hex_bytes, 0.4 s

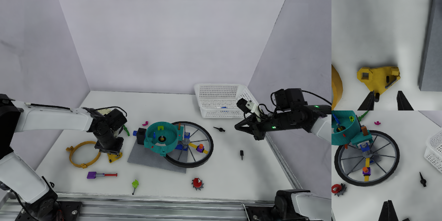R 297 454 425, -61 66 43, 57 0 82, 0. L -216 618 415, 2 98 17, 99 1 -17, 24. Camera 666, 2 66 75, 100 -2 0

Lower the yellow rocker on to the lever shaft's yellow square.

800800800800800800FFF801800827800800800C21
